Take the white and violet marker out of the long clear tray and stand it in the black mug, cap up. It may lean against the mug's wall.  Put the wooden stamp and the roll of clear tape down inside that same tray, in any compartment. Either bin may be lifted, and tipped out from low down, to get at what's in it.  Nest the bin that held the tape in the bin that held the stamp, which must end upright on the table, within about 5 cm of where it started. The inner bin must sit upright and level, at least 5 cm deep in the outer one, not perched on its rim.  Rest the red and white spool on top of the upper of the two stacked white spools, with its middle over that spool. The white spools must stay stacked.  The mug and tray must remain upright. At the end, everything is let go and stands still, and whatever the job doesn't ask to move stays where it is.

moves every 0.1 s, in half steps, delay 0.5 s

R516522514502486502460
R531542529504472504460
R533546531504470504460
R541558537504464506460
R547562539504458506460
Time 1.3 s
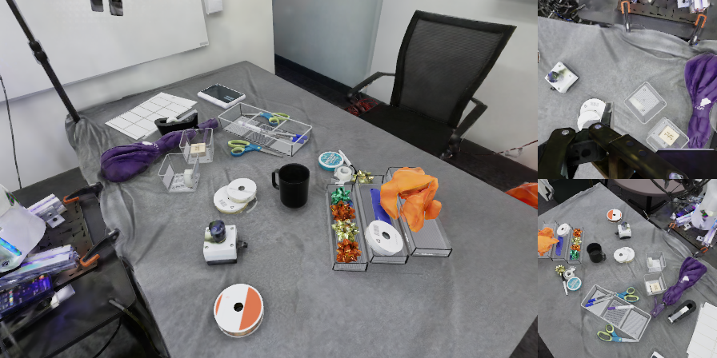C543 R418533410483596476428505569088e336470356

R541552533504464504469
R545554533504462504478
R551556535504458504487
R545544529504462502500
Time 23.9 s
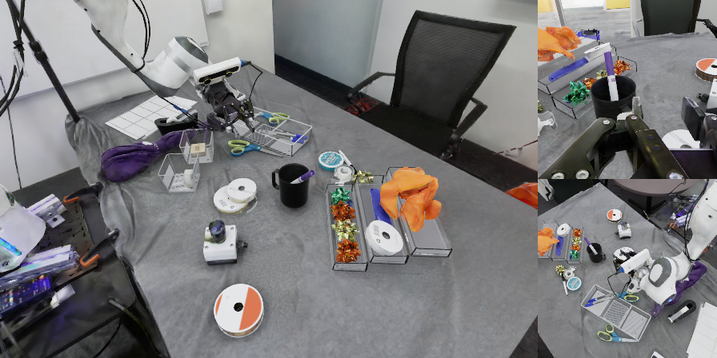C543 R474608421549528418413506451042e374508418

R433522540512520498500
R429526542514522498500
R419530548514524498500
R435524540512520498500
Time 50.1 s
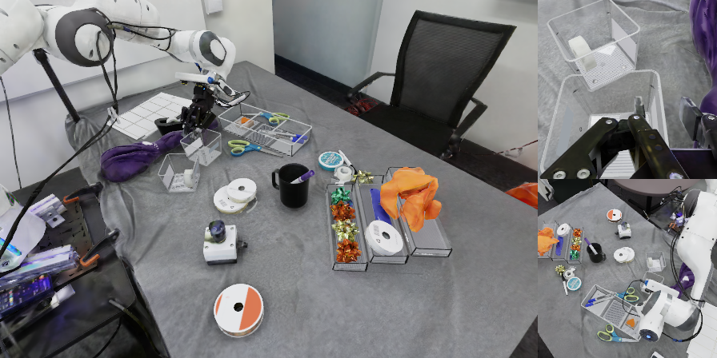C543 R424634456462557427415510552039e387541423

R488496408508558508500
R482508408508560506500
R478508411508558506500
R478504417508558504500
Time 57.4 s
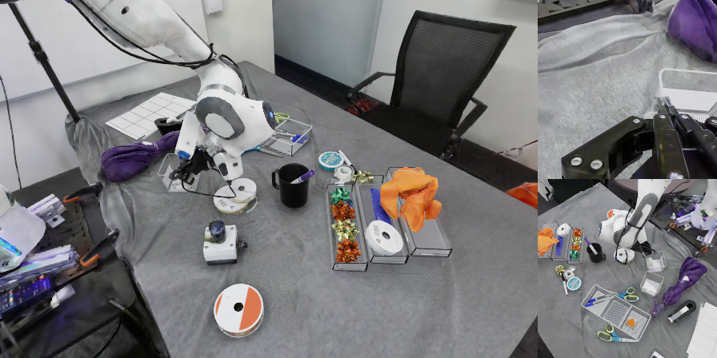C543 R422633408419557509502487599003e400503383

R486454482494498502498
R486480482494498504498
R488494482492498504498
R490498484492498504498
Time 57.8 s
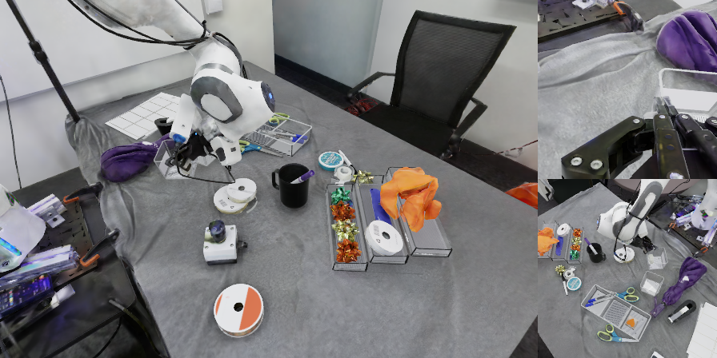C543 R422619409419557511503485599003e395497381

R494496484492498504498
R496496488494498502498
R498496494
hold
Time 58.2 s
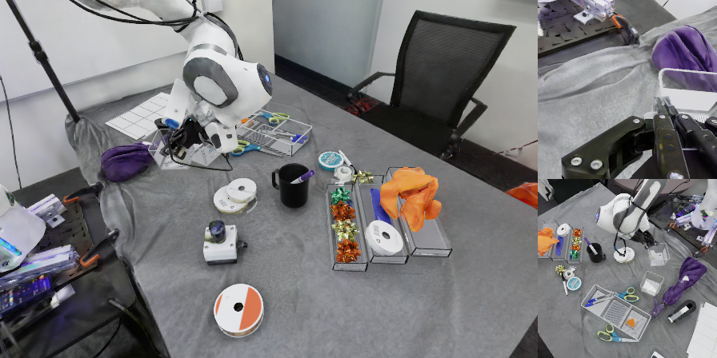C543 R421613409419558511503484599003e392493379

hold
hold
hold
hold
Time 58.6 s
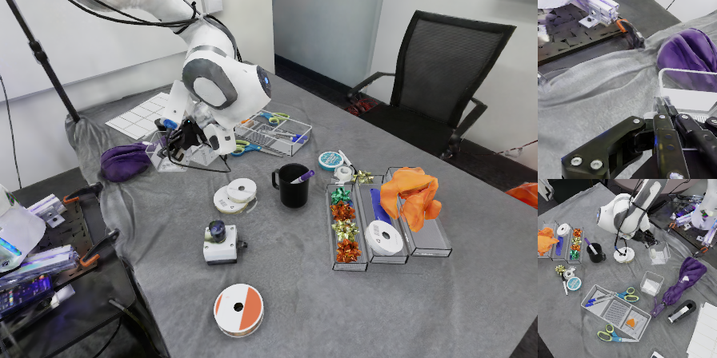C543 R420613407418557509502487599003e392493379

hold
hold
hold
hold
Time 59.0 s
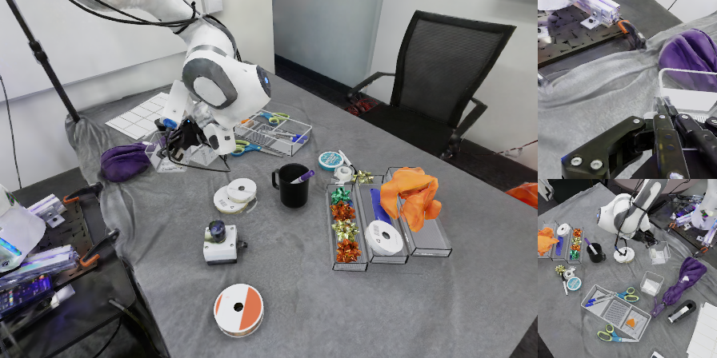C543 R420613407418557509502488599003e391493379

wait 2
R521490521498506492498
R541480539494510484498
R560472560493514476498
R570472574493518468498
R574474582493520466498
R570480582495522468498
R572488582495522468498
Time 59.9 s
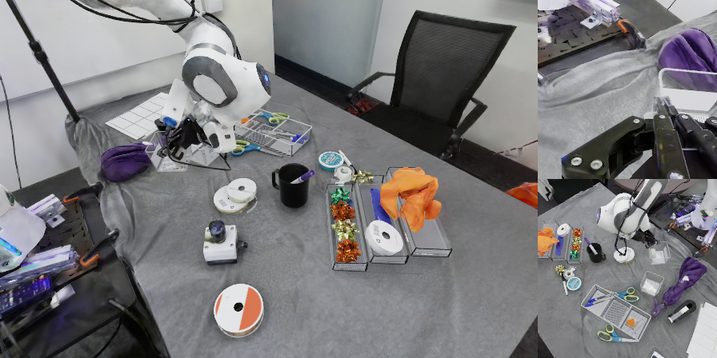C543 R422612408420559509503489599003e390492380

R574496580495524468498
R570500578495522470498
R572504578495522470498
R574506580495524470498
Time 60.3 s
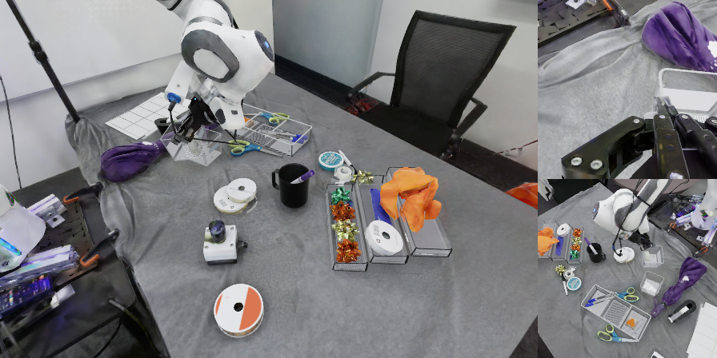C543 R432607417431571509508494600003e387489380

R572506578495522472498
R574508578495522470498
R578510576493522470498
R578512572493520470498
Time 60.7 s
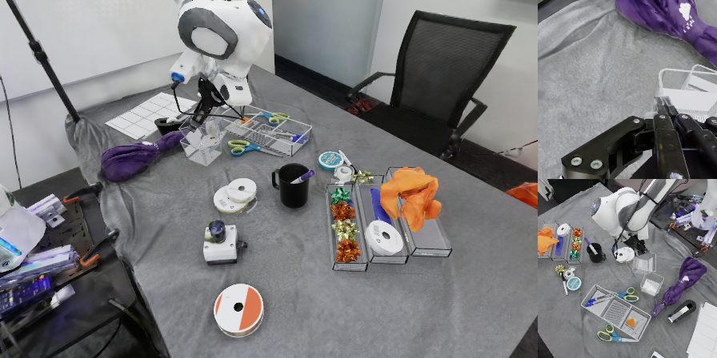C543 R442606427444582511516497599003e384488382

R580516570491518470498
R584520570489518468498
R582522566489518470498
R584524568489518470498
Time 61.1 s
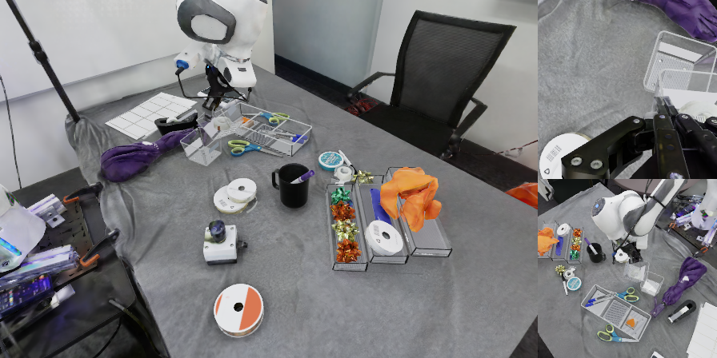C543 R451605438459590513526498597003e382488385

R588524570489518468498
R586522568489516470498
R588524570489516468498
R590524572489518466498
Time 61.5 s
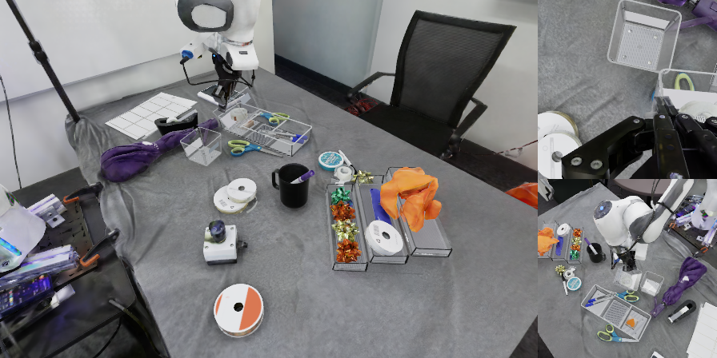C543 R461604448474596512534497594003e382489389

R584526568489516468498
R572538564485514464498
R562548562481512459498
R541562551475508455498
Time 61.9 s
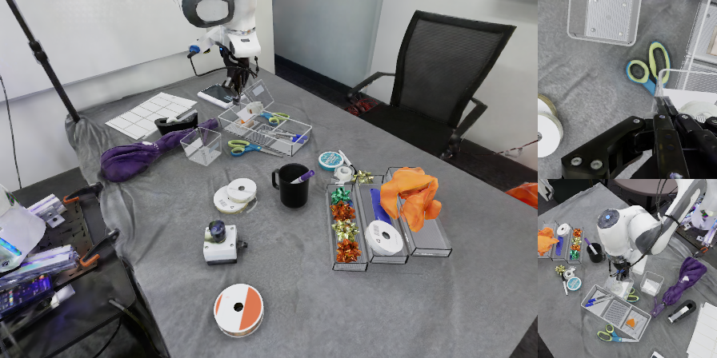C543 R471604457489599509542497591003e382493395

R519572543471504455498
R503578534471500455498
R495578526469500455498
R494578518469498455498
